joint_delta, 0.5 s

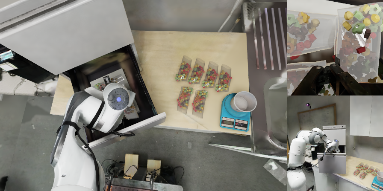R joints -19 14 21 -118 35 149 37, 668 58 195, 36 38 -85, 81 33 49, 60. Camera 438 -208 952, 24 12 -96, 3 -99 -11

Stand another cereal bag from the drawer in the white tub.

R497427488485497435520499
